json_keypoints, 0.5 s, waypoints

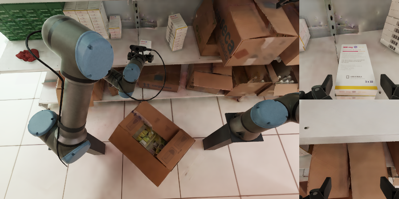R 372 -538 423, 49 1 -87, 0 -100 -1, 88. L 472 55 68, 85 -18 -50, -21 -98 0, 87. Camera -210 27 853, 42 0 -91, -4 -100 -1
{"right": {"points": [313.0, -538.8, 527.9, 371.6, -484.3, 423.5, 371.8, -591.9, 422.9]}, "left": {"points": [370.4, 76.5, 127.9, 460.8, 2.8, 67.4, 483.0, 107.5, 67.6]}}

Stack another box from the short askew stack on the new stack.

{"left": {"points": [376.1, 75.8, 127.5, 468.6, 12.1, 67.0, 486.6, 96.8, 67.2]}}
